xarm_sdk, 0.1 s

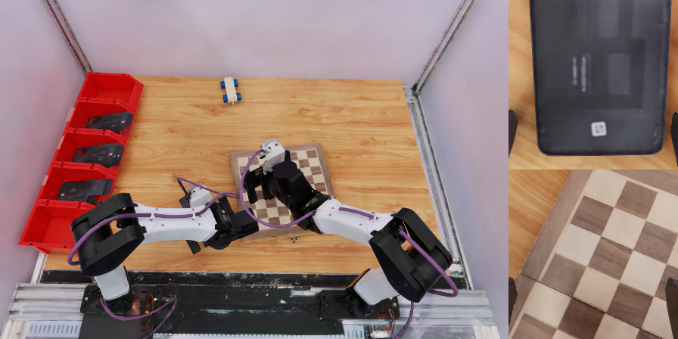R 317 -45 104, 74 51 -45, 55 -84 -4, 92. L 190 93 21, 53 31 -79, 54 -84 2, 91. Camera -157 -26 992, 49 0 -87, 2 -100 1
right.set_servo_cartesian([317.0, -44.8, 103.8, -174.7, -63.4, 28.5])
right.set_gripper_position(846)
left.set_servo_cartesian([189.8, 92.6, 20.6, 178.2, -38.2, 33.5])
left.set_gripper_position(842)

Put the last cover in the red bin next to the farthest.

right.set_gripper_position(849)
left.set_servo_cartesian([189.4, 87.6, 14.6, 179.8, -37.7, 32.0])
left.set_gripper_position(850)
